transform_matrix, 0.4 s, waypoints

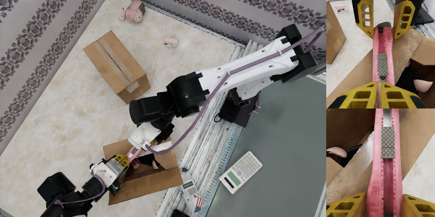R 240 2 185, 17 52 -83, 97 -22 7, 34. L 269 103 203, -20 -84 -50, -97 23 1, 0. Camera 171 6 767, 11 -17 -98, -89 -46 -2
right matrix: 0.147 0.974 0.173 0.240 0.823 -0.217 0.525 0.002 0.549 0.065 -0.834 0.185; gripper: 0.034
left matrix: -0.102 -0.974 -0.204 0.269 -0.487 0.227 -0.843 0.103 0.867 0.014 -0.497 0.203; gripper: 0.000

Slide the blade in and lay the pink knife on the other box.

right matrix: 0.148 0.974 0.172 0.242 0.839 -0.216 0.499 0.002 0.523 0.071 -0.849 0.184; gripper: 0.000
left matrix: -0.106 -0.973 -0.207 0.265 -0.485 0.233 -0.843 0.093 0.868 0.011 -0.496 0.186; gripper: 0.002
